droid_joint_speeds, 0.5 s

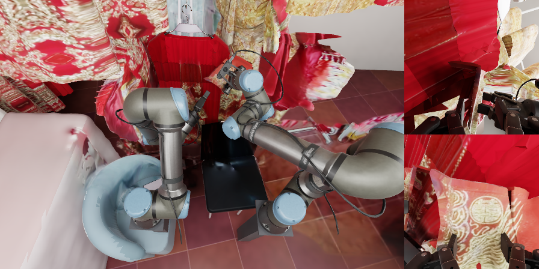R joints -43 -84 -115 -30 65 -24, 565 -64 1189, 74 16 -66, 62 -53 57, 63. L joints -87 -130 -127 109 55 -87, 506 41 1147, 72 -53 45, -55 -6 83, 48. Camera -191 47 1896, 52 1 -85, 4 -100 1

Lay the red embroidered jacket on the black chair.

[0.00, 0.00, 0.00, 0.00, 0.00, 0.00, 0.74, 0.10, 0.08, 0.26, -0.24, -0.38, 0.22, 0.45]
